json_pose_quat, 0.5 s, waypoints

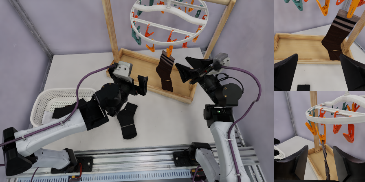R 291 -223 407, 77 54 34, 58 -81 -2, 51. L 277 -36 354, 88 -47 -1, -47 -88 12, 85. Camera -126 -29 888, 52 -1 -85, -5 -100 -2
{"right": {"position": [0.291, -0.223, 0.407], "rotation": [0.257, -0.551, -0.166, -0.777], "gripper": 0.051}, "left": {"position": [0.277, -0.036, 0.354], "rotation": [0.211, 0.698, -0.131, 0.672], "gripper": 0.085}}

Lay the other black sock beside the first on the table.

{"right": {"position": [0.290, -0.223, 0.408], "rotation": [0.255, -0.547, -0.167, -0.780], "gripper": 0.052}, "left": {"position": [0.262, 0.031, 0.309], "rotation": [0.059, 0.831, -0.040, 0.552], "gripper": 0.086}}
